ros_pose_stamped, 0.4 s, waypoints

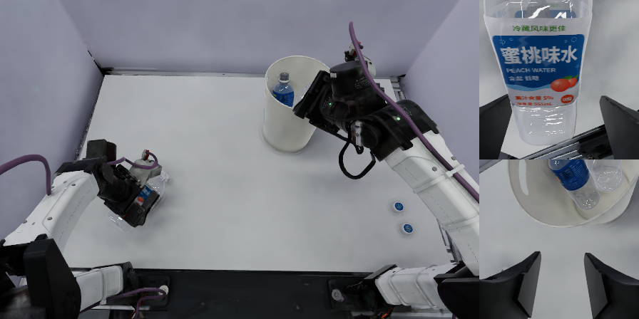R 371 -123 286, 77 15 -62, -17 -89 -43, 49. L 201 332 50, 13 -16 -98, -58 -81 5, 93. Camera -27 29 799, 47 0 -88, 2 -100 1
right_pose: {position: {x: 0.3714, y: -0.1232, z: 0.2864}, orientation: {x: -0.884, y: 0.171, z: -0.403, w: 0.164}}
right_gripper: {position: 0.0494}
left_pose: {position: {x: 0.2006, y: 0.3315, z: 0.0501}, orientation: {x: 0.949, y: -0.299, z: 0.085, w: 0.055}}
left_gripper: {position: 0.0929}

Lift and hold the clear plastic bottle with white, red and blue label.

right_pose: {position: {x: 0.3313, y: -0.1190, z: 0.2764}, orientation: {x: -0.897, y: 0.253, z: -0.270, w: 0.242}}
right_gripper: {position: 0.0497}
left_pose: {position: {x: 0.2186, y: 0.3319, z: 0.0281}, orientation: {x: 0.949, y: -0.292, z: 0.109, w: 0.038}}
left_gripper: {position: 0.0932}
